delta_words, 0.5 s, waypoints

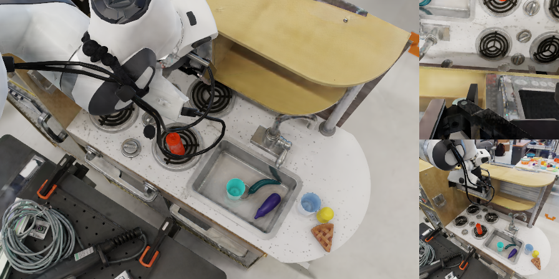R -55 721 411, 11 96 26, -91 -1 42, 88. Camera 1078, 0 94 35, 100 0 0

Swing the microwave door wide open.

R right 5 down 1 away 6 tipaway 1 ccw 1 tipright 1
